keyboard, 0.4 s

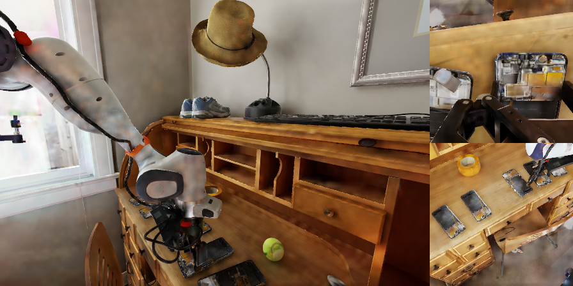R -70 451 461, 0 100 0, -53 0 85, 69. Camera 638, 0 19 98, 100 0 0

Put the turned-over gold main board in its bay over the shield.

> a1 z15
